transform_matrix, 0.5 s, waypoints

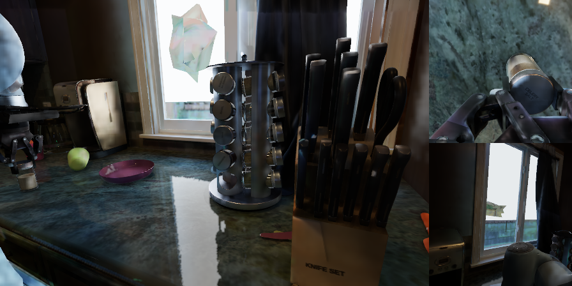R 254 398 72, 0 0 -100, -99 -16 0, 45. Camera -47 -405 278, 88 42 -24, 42 -91 -4
matrix: 0.162 -0.987 0.002 0.254 -0.987 -0.162 -0.001 0.398 0.001 -0.002 -1.000 0.072; gripper: 0.045

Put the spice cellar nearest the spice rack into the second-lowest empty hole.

matrix: 0.162 -0.987 -0.001 0.262 -0.987 -0.162 -0.001 0.380 0.001 0.001 -1.000 0.132; gripper: 0.004
